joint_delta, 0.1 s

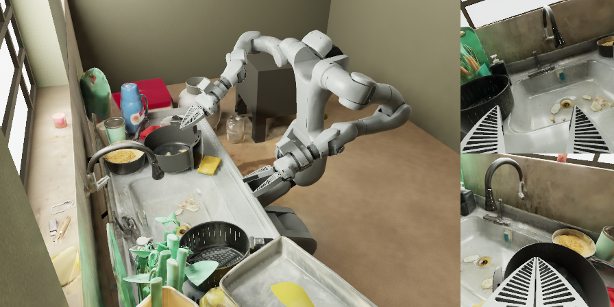R joints -98 -84 11 -153 100 -31 -44, 501 -133 282, 81 30 -50, 41 -91 12, 0. L joints 155 -10 -4 -168 22 23 -20, 363 260 227, 93 1 -36, -10 -96 -27, 119. Camera 796 1252 1107, -28 -78 -56, -94 34 0

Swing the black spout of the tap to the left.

R836735155580434383394500
